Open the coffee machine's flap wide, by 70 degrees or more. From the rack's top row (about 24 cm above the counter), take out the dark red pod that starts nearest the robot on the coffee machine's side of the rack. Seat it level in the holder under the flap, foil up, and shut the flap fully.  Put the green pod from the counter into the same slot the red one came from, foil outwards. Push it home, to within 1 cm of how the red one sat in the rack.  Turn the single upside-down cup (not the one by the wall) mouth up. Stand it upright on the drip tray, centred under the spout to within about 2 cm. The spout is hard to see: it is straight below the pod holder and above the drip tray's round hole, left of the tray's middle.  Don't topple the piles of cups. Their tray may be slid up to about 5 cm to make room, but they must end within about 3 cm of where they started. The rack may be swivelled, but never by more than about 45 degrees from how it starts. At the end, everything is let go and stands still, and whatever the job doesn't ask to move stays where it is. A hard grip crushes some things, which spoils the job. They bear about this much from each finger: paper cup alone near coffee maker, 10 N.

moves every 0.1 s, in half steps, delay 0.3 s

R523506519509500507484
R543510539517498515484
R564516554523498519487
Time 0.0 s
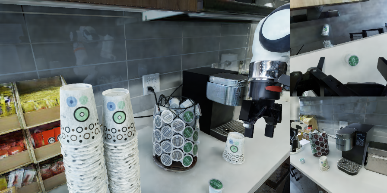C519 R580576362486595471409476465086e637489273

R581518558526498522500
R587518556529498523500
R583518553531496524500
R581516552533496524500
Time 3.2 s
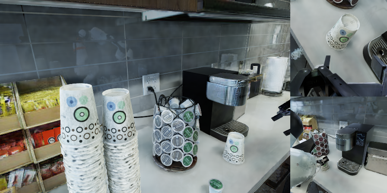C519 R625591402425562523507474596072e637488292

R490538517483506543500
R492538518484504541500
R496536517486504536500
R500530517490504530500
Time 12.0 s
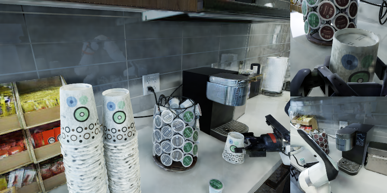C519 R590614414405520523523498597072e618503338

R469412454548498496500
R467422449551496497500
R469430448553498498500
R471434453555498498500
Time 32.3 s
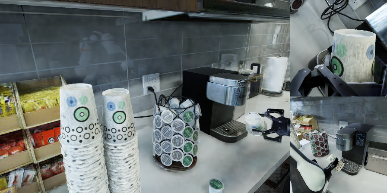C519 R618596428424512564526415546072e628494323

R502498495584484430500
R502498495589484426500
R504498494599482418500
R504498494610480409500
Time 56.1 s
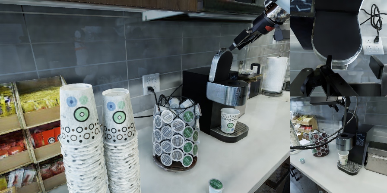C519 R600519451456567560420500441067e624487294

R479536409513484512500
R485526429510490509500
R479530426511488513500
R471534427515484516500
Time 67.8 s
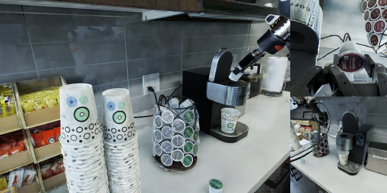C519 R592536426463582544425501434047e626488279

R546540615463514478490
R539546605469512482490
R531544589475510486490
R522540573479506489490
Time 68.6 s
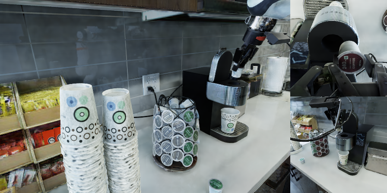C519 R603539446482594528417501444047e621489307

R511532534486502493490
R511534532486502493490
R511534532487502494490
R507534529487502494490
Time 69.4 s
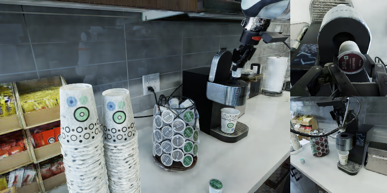C519 R605540452486596523416501446047e621491316

R501528513490500497490
R501528513492500497490
R500522511
R499512509
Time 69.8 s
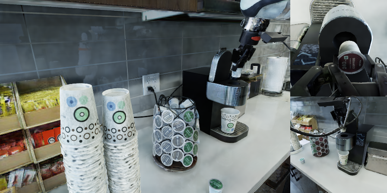C519 R606542452487597521416500446047e621492319

hold
R497494497
R498492494
R498494494
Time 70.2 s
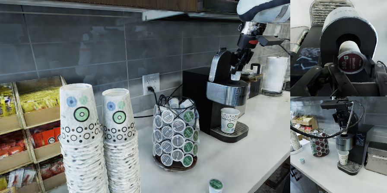C519 R606545454487597519416500446047e620493322

R500498494
R502500493
R502500493
R502500493
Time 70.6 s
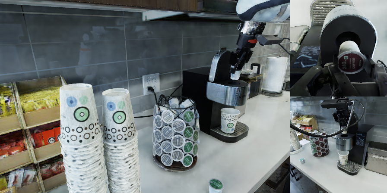C519 R606544455488597519416500446047e620493322

R502502493
R500502494
R500504494
R500504494
R500504496
hold
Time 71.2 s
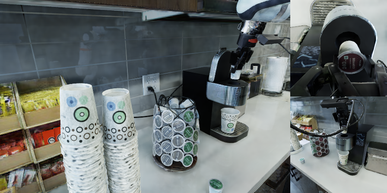C519 R606543454488597519416500446047e620493322

hold
hold
R500500504
R500500504
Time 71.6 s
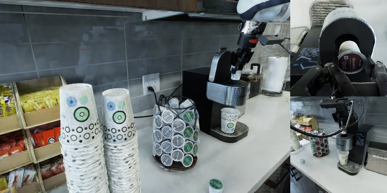C519 R606544453488597519416500446047e620493321

R500500504
R496518510
R493534516
R493534514
R494538513
R496536512
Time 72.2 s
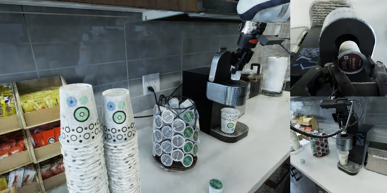C519 R605546454488597519416500446047e620493321

R496528512
R498528512
R497524510
R497524510
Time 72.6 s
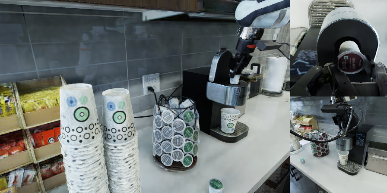C519 R605550454488597519416500446047e620493321

R499524509
R499524509
R499524509
R499520509
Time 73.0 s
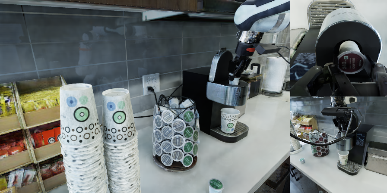C519 R605554454488597519416500446047e620493321

R499512509
R499506509
R499504509
R499502509
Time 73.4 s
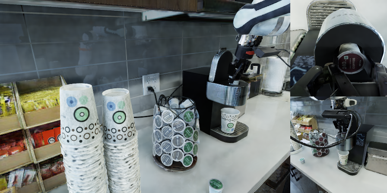C519 R605556454488597519416500446047e620493321

R499502509
R499502509
R498504507
R498502507
R498502505
R498500505
R500498504
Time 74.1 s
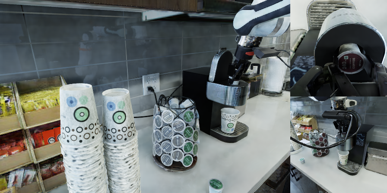C519 R605556455488597519416500446047e620493321

R499498503
R499498503
R497498503
R497498503
R499498503
R496498501
R496498501
R496498500
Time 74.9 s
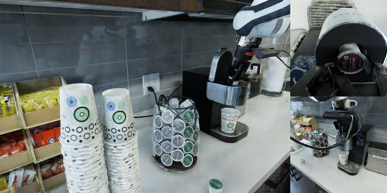C519 R605557455488597519416500446047e620493322

R496498500
R497498493
R497498488
R497498488
R497498488
R497498488
R497498488
R497498488
R497498488
R497500488
R498500490
R501502491
R502504493
R502504495
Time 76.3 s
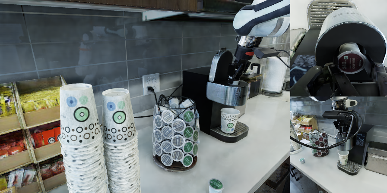C519 R605556455487597519416500446047e620493321

R501504497
hold
hold
hold
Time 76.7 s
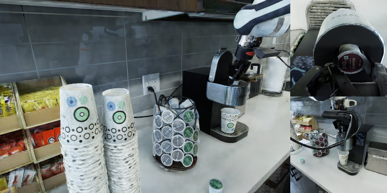C519 R605556454487597519416500446047e620493321

R501502502500500500517
R501502502500500500517
R501502502500500500516
R503500503502500499508
R506498504
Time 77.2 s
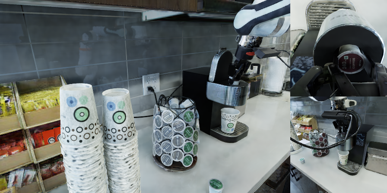C519 R604557454487597519416499446060e620493321

R506496504
R505498502
R505498502
R504500500
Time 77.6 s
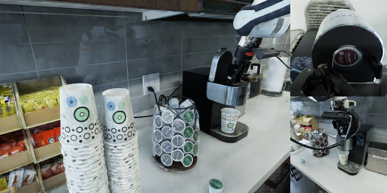C519 R604557454487597519416500446064e620493321

hold
hold
hold
hold
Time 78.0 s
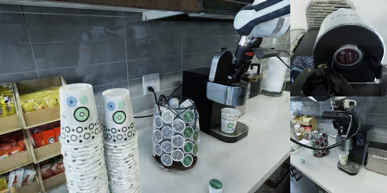C519 R605557454487597520416500446064e620493320

R505470496
R509440490
R509406490512500508500
R506384493521500515500
R502378499530502522500
R500384504539502528500
R496398506541502529500
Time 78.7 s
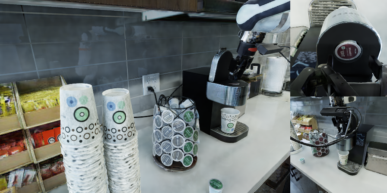C519 R606547453485596525416501446064e621491316

R495408504542500531500
R494412502544500530500
R494410502543500528500
R495440498530500521500
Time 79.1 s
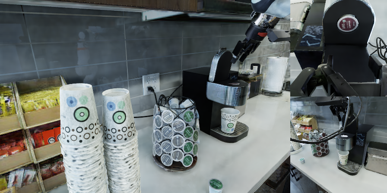C519 R606528456473585545415501447064e622489307

R493468494515500511500
R490492496507500506500
R487502501
R486504503
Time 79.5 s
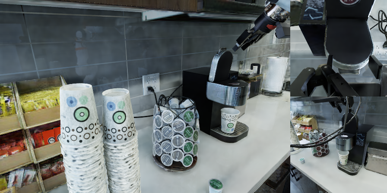C519 R607517456464572560415501448064e623487299

R486502503
R488498503
R493498503
R497498503
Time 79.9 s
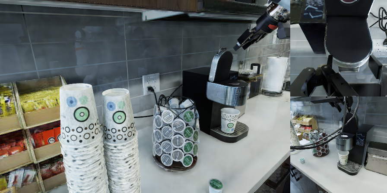C519 R606518455463571560415500448064e624487298

hold
hold
hold
hold
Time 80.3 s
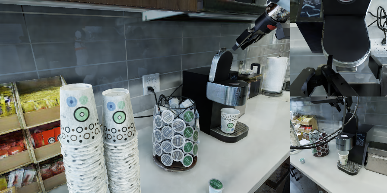C519 R605517455463570560415500448064e624487298

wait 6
R488478520512498508460
R476458537526498516460
R463454558531500518460
R454460570528500517460
R460476561520500512460
R456490569511500506468
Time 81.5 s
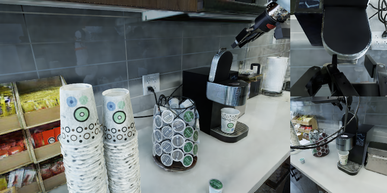C519 R603512460458562567415500447041e623487299

R455500576505500502478
R465500563503500501487
R466508561
R468514556
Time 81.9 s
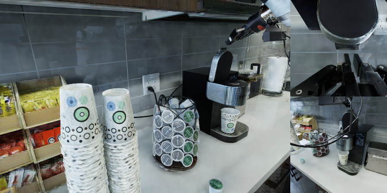C519 R596510469456554572415500447001e622488306

R478524537
R488534518
R504528490
R519520462
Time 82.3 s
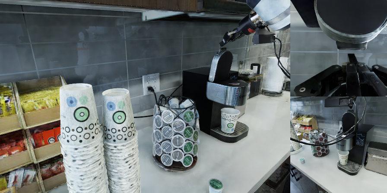C519 R593514476456554572415500447000e621490312

R534518435
R546522411
R542524415
R545538407
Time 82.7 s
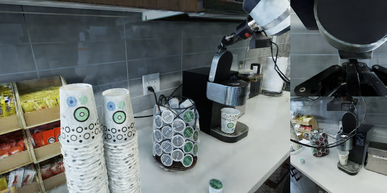C519 R594516475455552573415500448000e621489310

R543552403
R536552412
R538566412
R537574410
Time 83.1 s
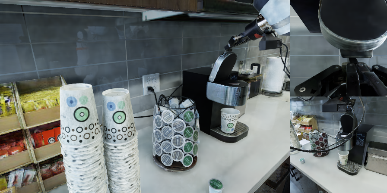C519 R600518466455552573415500448000e623488303

R531570421
R529576422
R526578425
R521572434
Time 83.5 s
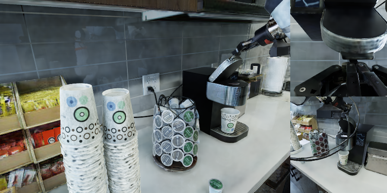C519 R606526458455552573415500448000e625487296

R517570440
R512562448
R506556455
R503548460
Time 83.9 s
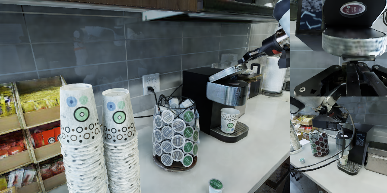C519 R609534453456553572415500448000e626487292

R501540463
R498534468
R497528471
R498526473
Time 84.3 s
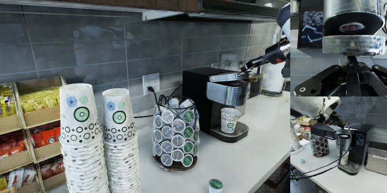C519 R611541450456553572415500448000e626487290

R496526474
R497526475
R497522475
R496516478
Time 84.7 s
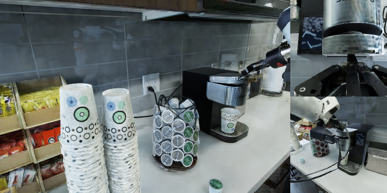C519 R611544449456553572415500448000e627487290

R496512478
R495508481
R495508481
R495508481
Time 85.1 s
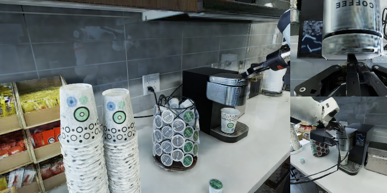C519 R611546448456553572415500448000e627487290

R495506481
R496502484
R498500490
R500498496
hold
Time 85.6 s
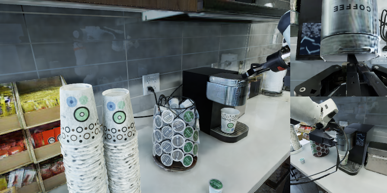C519 R611547446456553572415500448000e627487289

R501498504
R502498506
R500498506
R500498506
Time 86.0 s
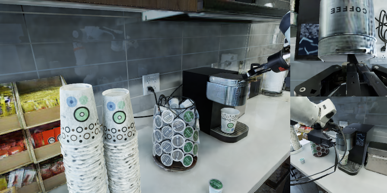C519 R611547445455553572415500447000e628487287

R500498506
R500498506
R500498506
R500498506
R508490477499498498540
R514480449499498498540
R516478442499498498540
R497496422493494494540
R477518408487488490540
R461536401482486488539
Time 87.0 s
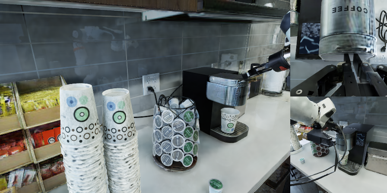C519 R612545443456553572415502447025e628487284

R450550401481484486530
R447556403481484484521
R447560405480484482512
R466544425483490485500
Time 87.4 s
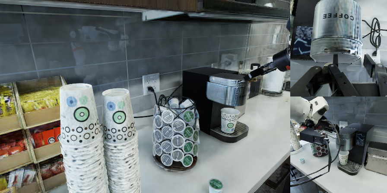C519 R607549432455560566420504441061e628488277

R469544426483490485500
R466546425483490483500
R461554417480488482500
R471542432484492487500
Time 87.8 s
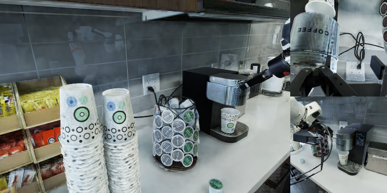C519 R599555424455568558425506434069e627489271

R472542429483492485500
R471546426483490483500
R463552418481488480500
R476542434485494484500
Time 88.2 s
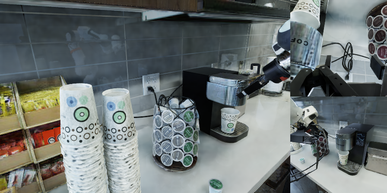C519 R593560417455573552429507429069e626489268

R475544432484494482500
R476546428482492481500
R468554420481490480500
R479542437485494484500
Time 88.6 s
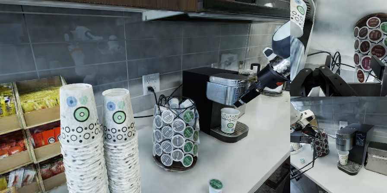C519 R587566409458579544435507424069e624490266

R479542435486494482500
R477546432484492481500
R470552424482490477500
R482540438486494482500
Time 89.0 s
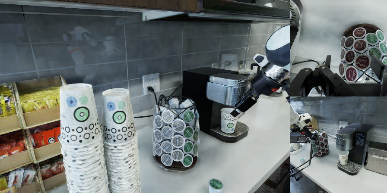C519 R580572401461585536441507419069e623491263

R479542437486494482500e496508478
R478544433486494480500e497506482
R467552423483490479500
R476540439486494482500
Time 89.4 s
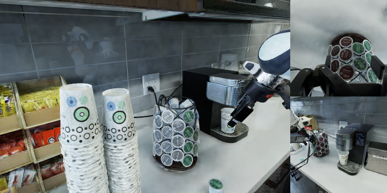C519 R575578393465590528447506415069e622491262

R473542438486494482500
R473546438486492480500
R468554429483490479500
R476544445486494482500
